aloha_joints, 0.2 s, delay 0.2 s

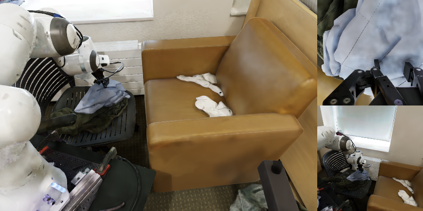R joints 20 82 -2 -67 -6 156 38, 673 218 -231, 13 -3 -99, 25 97 0, 42. Camera -106 -394 642, 63 21 -75, 31 -95 -1
[0.346, 1.434, -0.030, -1.166, -0.105, 2.729, 0.672, 0.47]

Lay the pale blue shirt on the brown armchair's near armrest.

[0.346, 1.434, -0.028, -1.166, -0.105, 2.729, 0.671, 0.48]
